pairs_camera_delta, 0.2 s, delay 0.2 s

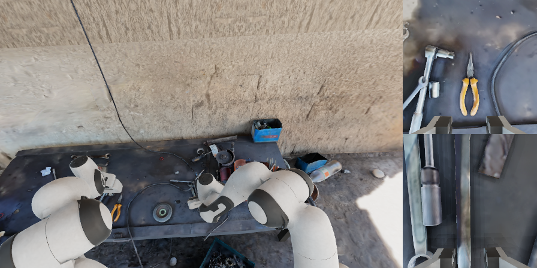R 29 400 1146, 3 68 73, 96 -22 16, 25. L -488 304 1033, 3 68 73, 100 -2 -2, 29. Camera 1133, -3 -68 -73

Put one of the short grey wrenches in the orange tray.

R: position x=-7 y=+3 z=+13 rotation rx=+0.3 ry=-0.2 rz=+0.0 grip=+1 | L: position x=+0 y=+0 z=+0 rotation rx=+0.1 ry=+0.0 rz=+0.0 grip=-1
